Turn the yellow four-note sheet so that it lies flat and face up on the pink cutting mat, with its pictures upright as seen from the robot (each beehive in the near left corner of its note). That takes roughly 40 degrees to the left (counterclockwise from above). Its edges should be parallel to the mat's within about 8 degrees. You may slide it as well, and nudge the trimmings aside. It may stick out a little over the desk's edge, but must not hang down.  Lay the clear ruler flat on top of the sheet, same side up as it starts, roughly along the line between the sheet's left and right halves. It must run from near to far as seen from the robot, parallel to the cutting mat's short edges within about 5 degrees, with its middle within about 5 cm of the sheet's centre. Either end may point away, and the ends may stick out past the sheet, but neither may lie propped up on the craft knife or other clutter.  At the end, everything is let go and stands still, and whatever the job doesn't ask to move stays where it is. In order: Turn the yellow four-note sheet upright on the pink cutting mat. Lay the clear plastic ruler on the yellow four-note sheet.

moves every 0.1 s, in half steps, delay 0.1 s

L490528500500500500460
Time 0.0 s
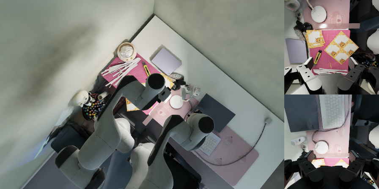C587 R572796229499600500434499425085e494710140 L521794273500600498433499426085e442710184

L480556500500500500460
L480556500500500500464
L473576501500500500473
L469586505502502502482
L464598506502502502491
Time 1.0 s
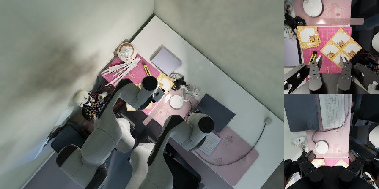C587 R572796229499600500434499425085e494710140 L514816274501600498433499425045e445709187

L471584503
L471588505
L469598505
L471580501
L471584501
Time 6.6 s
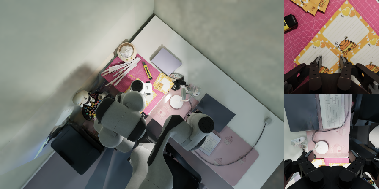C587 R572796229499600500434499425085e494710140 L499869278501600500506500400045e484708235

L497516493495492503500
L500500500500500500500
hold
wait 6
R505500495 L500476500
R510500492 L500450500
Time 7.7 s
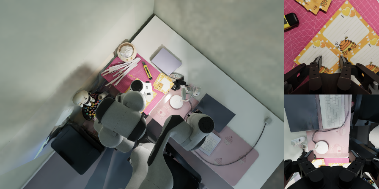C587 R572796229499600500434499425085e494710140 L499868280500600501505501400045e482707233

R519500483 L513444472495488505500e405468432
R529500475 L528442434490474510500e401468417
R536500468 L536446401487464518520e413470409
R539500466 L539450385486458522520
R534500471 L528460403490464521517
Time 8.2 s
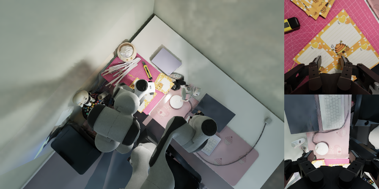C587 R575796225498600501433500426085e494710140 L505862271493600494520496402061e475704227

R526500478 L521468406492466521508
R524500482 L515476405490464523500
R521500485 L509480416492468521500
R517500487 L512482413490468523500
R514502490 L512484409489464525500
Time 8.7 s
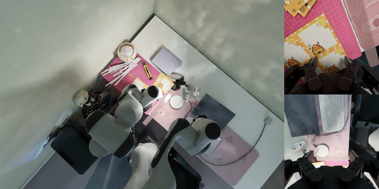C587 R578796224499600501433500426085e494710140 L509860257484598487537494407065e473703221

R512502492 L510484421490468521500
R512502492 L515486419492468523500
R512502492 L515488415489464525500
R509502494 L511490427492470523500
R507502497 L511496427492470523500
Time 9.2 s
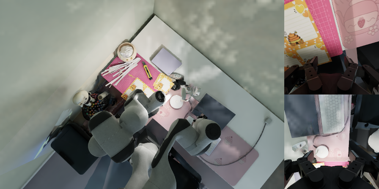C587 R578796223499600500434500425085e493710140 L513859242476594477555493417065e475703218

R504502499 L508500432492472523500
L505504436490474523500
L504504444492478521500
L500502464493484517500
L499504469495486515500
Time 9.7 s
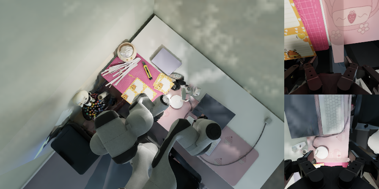C587 R579796222499600500434499425085e494710140 L515861231472591469567495426065e480703218

L497504473495486515500
L497506473496488513500
L497506473496488513500
L497506473496490513500
L497504473496490513500
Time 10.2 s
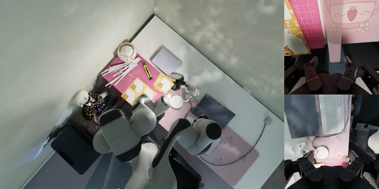C587 R579796222499600500434499425085e494710140 L515863228470589466572497430065e483704220

L497504473496490513500
L498502479496492511500
L497498483496494509500
L498496487497496508500
L498494489497496508500
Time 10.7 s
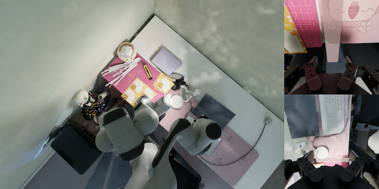C587 R579796222499600500434499425085e494710140 L515864226469588463574498433065e486705221

L498492489497496506500
L497492491497498506500
L497492493
L499494496
L498496500
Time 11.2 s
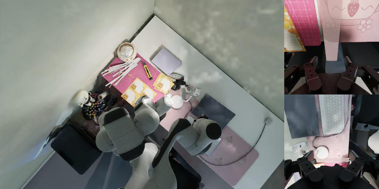C587 R579796222499600500434499425085e494710140 L515864225467586462575499433065e487705221

hold
L497498504
L497498504
L497498504
hold
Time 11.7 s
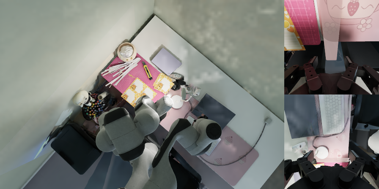C587 R579796222499600500434499425085e494710140 L515863225467586462575499434065e487705221

hold
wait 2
L500512502497500504500
L500524500495500507500
L500534500492500509500
L500544500490500510500
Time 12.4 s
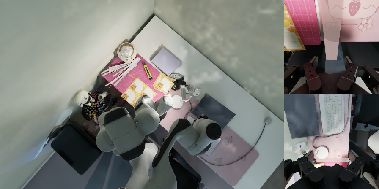C587 R579796222499600500434499425085e494710140 L514865225466585460575500434065e489706222

L502546500490502508500
L502546500493502505500
L504538501495502503483
L504532503498500500483
L506524503498500498487
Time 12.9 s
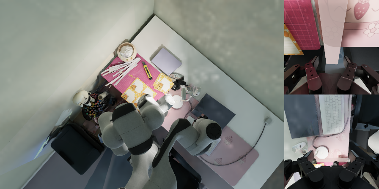C587 R579796222499600500434499425085e494710140 L514869225462582458575501434052e495709226

L506520503
L508518503
L508518503
L506516503
L504514501
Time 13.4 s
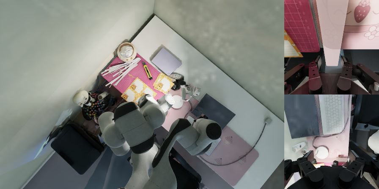C587 R579796222499600500434499425085e494710140 L514870225463583458575499434048e498710227

L502508500
L502504500
L502500500500500500460
L500498500500500500460
L500496500500500500460
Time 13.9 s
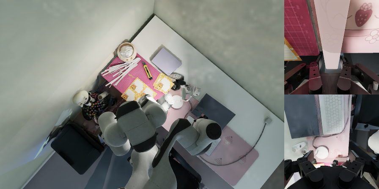C587 R579796222499600500434499425085e494710140 L515872225463583457575499434034e499711228

L498496500500500500465
L498496500500500500467
L498496500500500500467
L482482478500500500467
L465466459
L459462454
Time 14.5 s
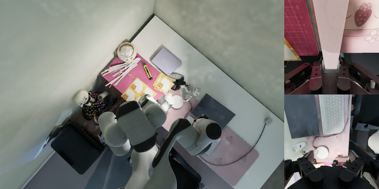C587 R579796222499600500434499425085e494710140 L514871224463582457575499434033e498710227

L443460476
L433462502
L420466524
L409470543
L408474546
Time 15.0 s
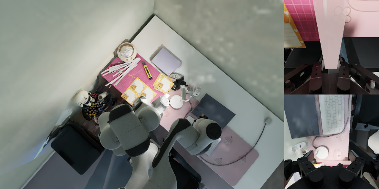C587 R579796222499600500434499425085e494710140 L502867225463583458575499434033e489707225

L408480548
L410484549
L414488548
L420492547498500502490
L429496542
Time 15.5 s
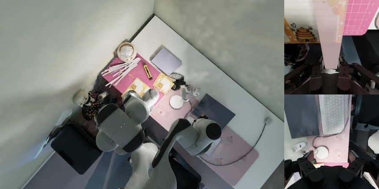C587 R579796222500600500434499425085e494710140 L487866235464583457576499435033e482705228

L438498538
L446500529
L455502522
L462504520
L469504517
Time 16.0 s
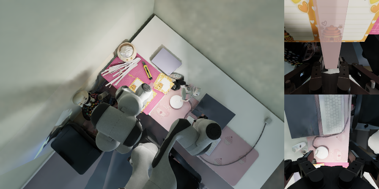C587 R579796222500600500434499425085e494710140 L480866241464582456576499435033e479705230

L471506515
L474506518
L474508518
L476508520
L478508518
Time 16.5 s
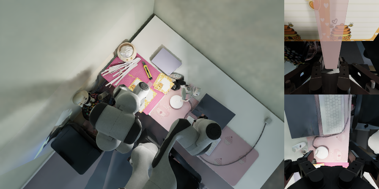C587 R579796222500600500434499425085e494710140 L477867243464582456576498435033e478706232

L483506515
L486506512
L488506508
L488504508
L488504508
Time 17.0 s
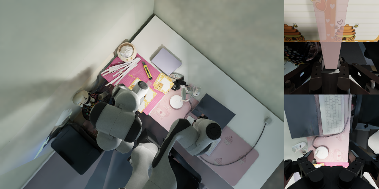C587 R579796222500600500434499425085e494710140 L476867243464582456576498435033e479706233

L490504508
L493504507
L495502503
L498502502
hold
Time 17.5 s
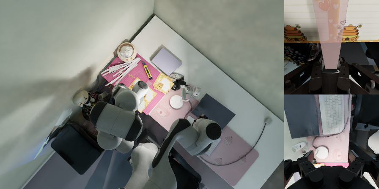C587 R579796222500600500434499425085e494710140 L475868244463582456575499434033e479706233

hold
hold
L500508500
L500516500
L500518498
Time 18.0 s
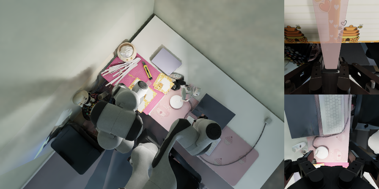C587 R579796222500600500434499425085e494710140 L475868245463582457575499434033e480707234

L498516498
L500512498
L502506498
L504502499500500500532
L507500497500500500532
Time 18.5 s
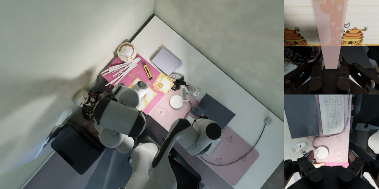C587 R579796222500600500434499425085e494710140 L474870245463582457575500434037e482708237

L507500497500500500532
L507500497500500500525
L513478506500500500516
L521456516500498500507
L535426533503498496500
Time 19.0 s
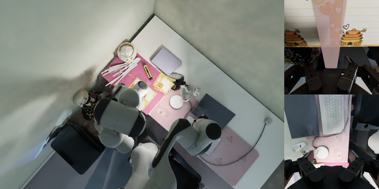C587 R579796222500600500434499425085e494710140 L475870246462582457575500434065e480707234

L549402545505498495500
L559388553515498486500
L563382556522498480500
L563382554527498476500
L560384551527498476500
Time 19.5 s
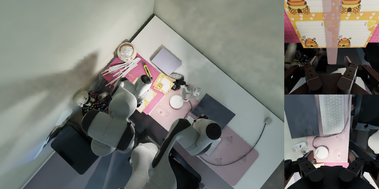C587 R579796222500600500434499425085e494710140 L486855258470589465575499434065e468703221

L556388551529500477500
L554390552529500477500
L543404542526498480500
L531416530521498484500
L514442511512498492500
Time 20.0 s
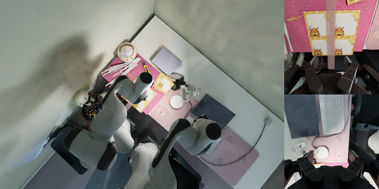C587 R579796222500600500434499425085e494710140 L497838270485597482575499433065e453703206

L500464498
L494480491
L490490488
L488492486
L488492486
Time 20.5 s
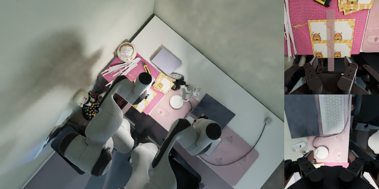C587 R579796222500600500434499425085e494710140 L498834271487598484575499434065e449705201

L492492490
L495492495
L496494497
L496498499
hold
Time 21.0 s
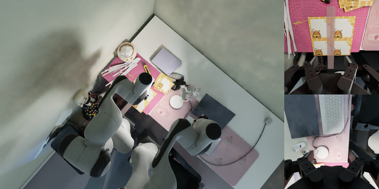C587 R579796222500600500434499425085e494710140 L498833270486598484575500434065e448705200

L498504498
L498504498
L498504498
hold
hold
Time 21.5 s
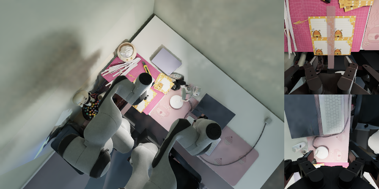C587 R579796222500600500434499425085e494710140 L497833270486598484575500434065e447705199

hold
hold
hold
hold
hold
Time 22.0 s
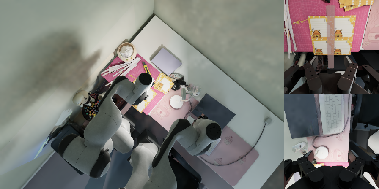C587 R579796222500600500434499425085e494710140 L497833270486598484575500434065e447705199

hold
hold
hold
hold
hold
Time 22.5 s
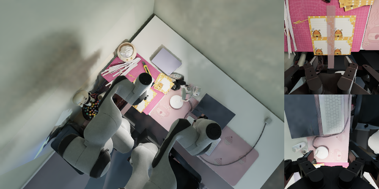C587 R579796222500600500434499425085e494710140 L497833270486598484575500434065e447705199

hold
hold
hold
hold
hold
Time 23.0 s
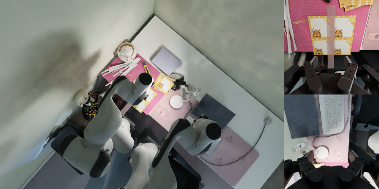C587 R579796222500600500434499425085e494710140 L497833270486598484575500434065e447705199

done
